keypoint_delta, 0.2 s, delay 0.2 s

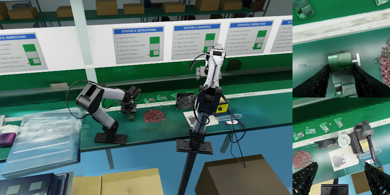R 361 599 911, 5 88 47, 99 1 -12, 94. L -116 866 903, 2 91 42, 100 0 -3, 46. Camera 902, 0 63 78, 100 0 0

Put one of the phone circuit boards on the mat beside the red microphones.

R500500500 L501507501488498503510498501
